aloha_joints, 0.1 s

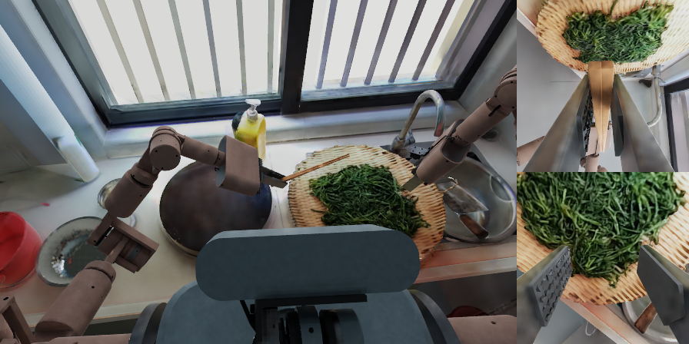R joints -22 43 60 -100 80 124 -8, 433 -406 215, 14 13 -98, 75 -66 2, 54. L joints 27 93 -48 -85 -73 78 -157, 440 -40 222, 0 -83 -56, 100 0 0, 12. Camera -38 33 869, 62 -2 -78, -4 -100 -2
[0.467, 1.630, -0.836, -1.478, -1.274, 1.364, -2.740, 0.15, -0.388, 0.751, 1.049, -1.747, 1.392, 2.156, -0.132, 0.66]

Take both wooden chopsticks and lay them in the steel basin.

[0.467, 1.630, -0.836, -1.478, -1.274, 1.364, -2.740, 0.01, -0.305, 0.900, 1.009, -1.721, 1.386, 2.193, -0.153, 0.66]
